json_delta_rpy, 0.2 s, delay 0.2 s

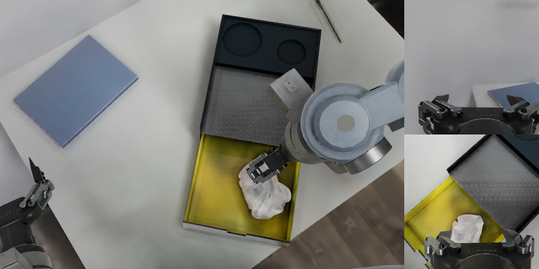R 294 -193 99, 21 3 -98, 5 -100 -2, 91. L 537 206 107, 95 -14 -28, -15 -99 2, 103. Camera 135 63 931, 30 -20 -93, -56 -83 0

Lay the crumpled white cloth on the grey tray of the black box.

{"right": {"position": {"x": -5.7, "y": 4.6, "z": -2.2}, "rotation": {"roll": -0.6, "pitch": 1.2, "yaw": -0.3}}}
